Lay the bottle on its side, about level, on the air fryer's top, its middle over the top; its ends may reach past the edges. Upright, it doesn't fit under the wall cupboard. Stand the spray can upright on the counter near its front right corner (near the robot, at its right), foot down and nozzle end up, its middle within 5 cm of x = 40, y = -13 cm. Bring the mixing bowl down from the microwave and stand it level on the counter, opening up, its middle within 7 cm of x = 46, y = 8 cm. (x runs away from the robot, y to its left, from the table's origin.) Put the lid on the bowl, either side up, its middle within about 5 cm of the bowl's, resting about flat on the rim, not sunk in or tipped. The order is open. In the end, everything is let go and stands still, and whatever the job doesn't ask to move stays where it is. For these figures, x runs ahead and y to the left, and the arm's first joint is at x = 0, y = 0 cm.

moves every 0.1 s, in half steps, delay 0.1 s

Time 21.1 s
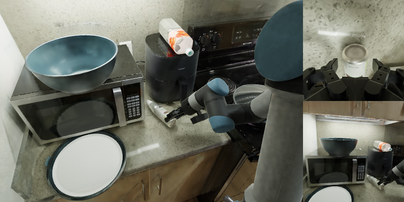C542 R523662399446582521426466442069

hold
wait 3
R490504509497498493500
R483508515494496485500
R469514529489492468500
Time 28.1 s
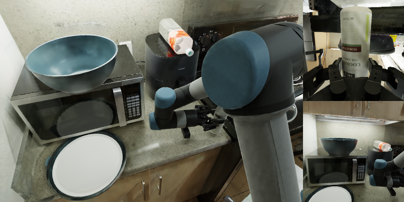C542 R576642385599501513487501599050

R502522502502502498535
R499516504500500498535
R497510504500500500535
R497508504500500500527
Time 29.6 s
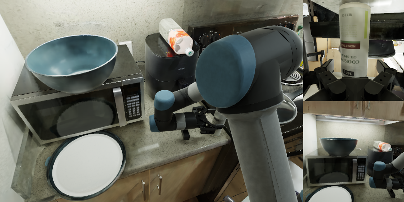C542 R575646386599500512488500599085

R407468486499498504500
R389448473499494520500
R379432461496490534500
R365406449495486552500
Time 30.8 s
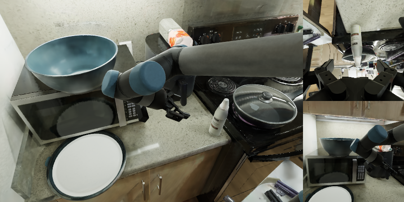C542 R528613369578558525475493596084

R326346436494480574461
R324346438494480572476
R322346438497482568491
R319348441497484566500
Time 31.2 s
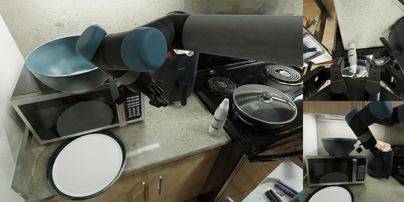C542 R507596362554580528470487594045

R319348443497484564500
R314354450498486562500
R307362455498486560500
R303380467497488556500
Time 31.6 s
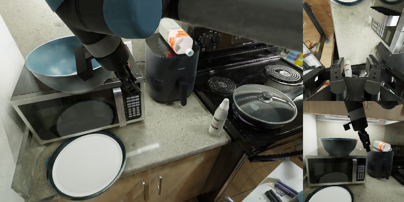C542 R485578356528591529468480593045

R299394476497488554500
R316416485496490548500
R333436494497490544500
R367456498496492534500
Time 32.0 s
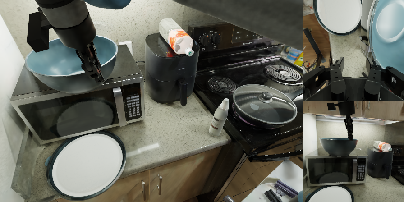C542 R461565352506596529469474592045

R396470501497494528500
R431482503499496518500
R459490501498498510500
R477494502
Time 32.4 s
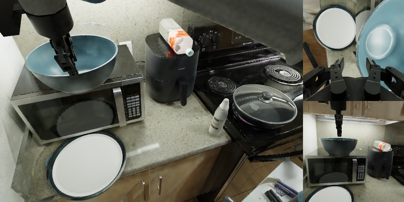C542 R448561352493596528470471591045

R490498500
R496498501
hold
hold
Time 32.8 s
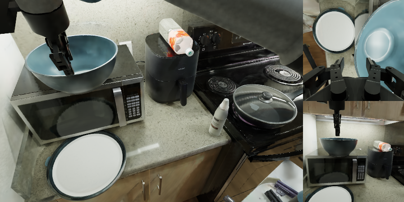C542 R446561353491596527470471591045

hold
R499514504500500500495
R498528510500500500495
R495548517500500500495
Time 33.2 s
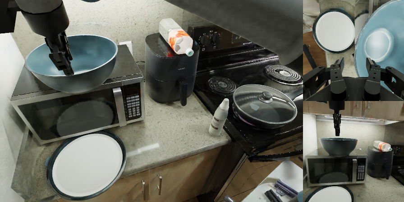C542 R445561353491596527470471591045

R494564523
R494570523
R496572524
R497564520
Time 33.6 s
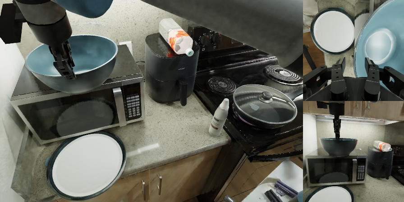C542 R445567355491596527470471591040

R497554518
R500540512500500500460
R500528510500500500460
R501520506500500500460
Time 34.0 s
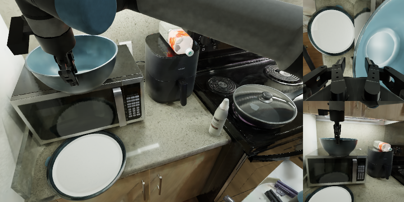C542 R444573357491596527470471591039

R501512504500500500461
R502508502500500500476
R502506502500500500491
R502506502500500500495
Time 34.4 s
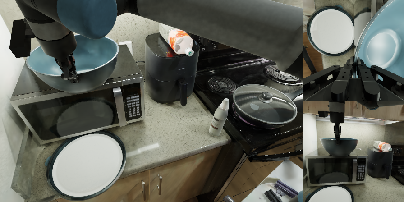C542 R444574357491596527470471591005

R502504502500500500495
R502504502500500500495
hold
R502488500
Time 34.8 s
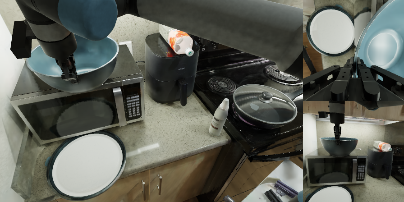C542 R444575357491596527470471591005

R502478500
R502468500
R502462500
R502468500
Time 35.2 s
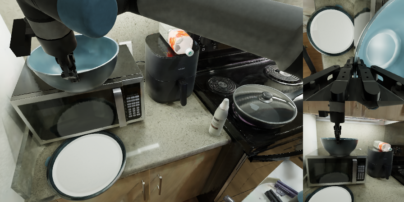C542 R444574357491596527470471591005

R500476500
R500484500
R500488500
R500492500
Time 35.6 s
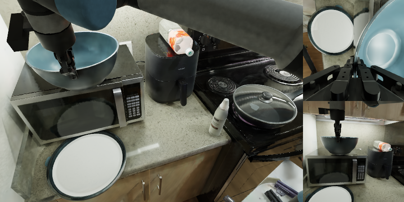C542 R444571357491596527470471591005

R500492500
R500494500
R500494500
hold
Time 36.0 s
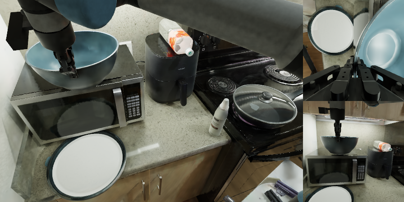C542 R444570357491596527470471591005

hold
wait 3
R513496492
R529492483
R561484462502502500495
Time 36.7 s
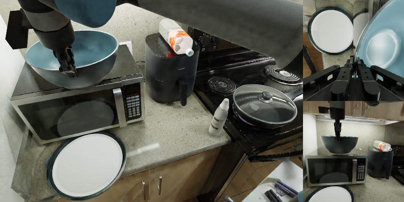C542 R445570357491596527470471591005

R591476444
R622476425504504501495
R645478411
R660490403
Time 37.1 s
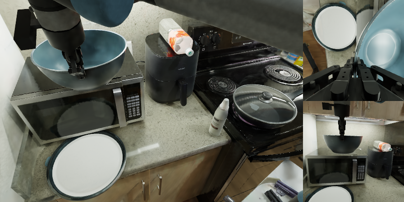C542 R454568351491596528471471591005

R669504399502504502495
R673524401
R674542404500506502495
R671564411500506500495
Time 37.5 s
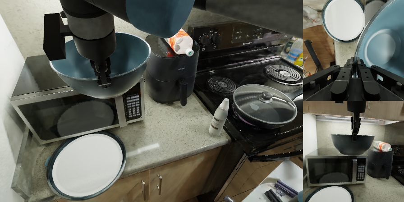C542 R474567340492595529472470591005

R668580419500506500495
R662600430
R656616439500506500495
R648634454
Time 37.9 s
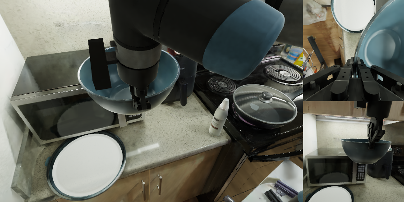C542 R494576330492595529474470592005

R640646465
R631656480
R623664492
R614670509
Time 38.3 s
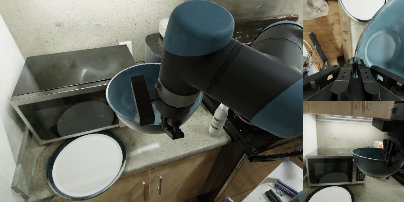C542 R511592326493595529476470592005

R606674522
R597676539500498502495
R591676550500496502495
R576666557500492500495
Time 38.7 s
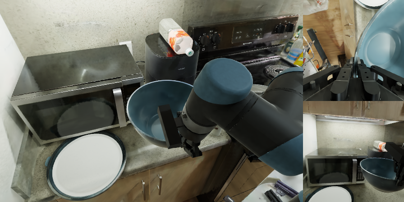C542 R524613328493595529476470592005

R563656561500490500495
R546630554500490500495
R533610544500490500495
R521586532500492500495
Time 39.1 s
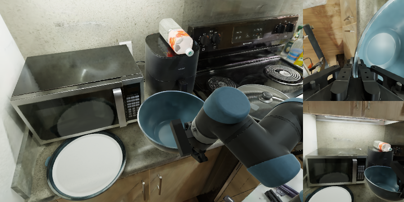C542 R531631336492595529473470591005

R513568520
R508554512
R505546505
R502534500500500500535
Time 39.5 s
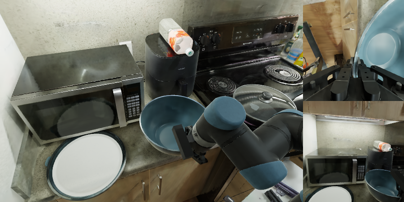C542 R533640339491595529470470591005

R502524498500500500535
R500516498500500500535
R502510498500500500535
R503508496500500500521
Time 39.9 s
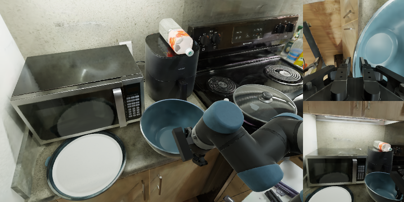C542 R533642340491595529470469591027

R503508496500500500506
R503506496
R501504496
hold
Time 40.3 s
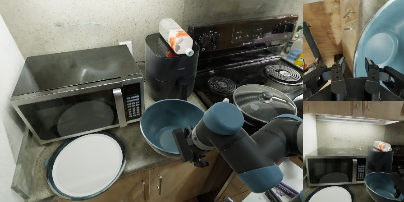C542 R533643339491595529470469590040

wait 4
R501482496
R504466490
R499442484498496500500
R494424477498492500500
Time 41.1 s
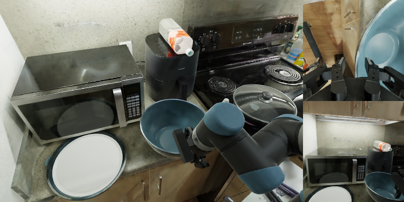C542 R534642338491595529470470591040

R466426474496478497500
R442434474495466495500
R397450475493448493500
R358466478489434490500
